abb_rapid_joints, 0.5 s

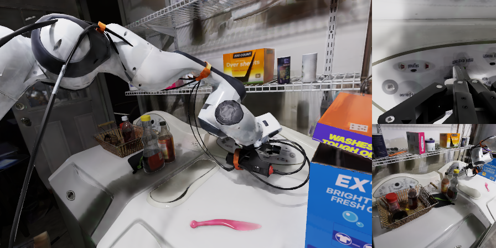R joints 3 47 -17 -87 101 160 -100, 811 -171 75, 75 8 -66, -10 99 1, 0. Camera 198 -479 417, 60 75 -29, 75 -65 -12
MoveAbsJ [2.9,47.3,-17.4,-87.3,100.6,160.1,-100.3], vmax, fine, tool0;
g_MoveTo 0.0;

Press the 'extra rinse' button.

MoveAbsJ [2.7,49.2,-17.4,-85.2,100.5,160.3,-99.7], vmax, fine, tool0;
g_MoveTo 0.2;
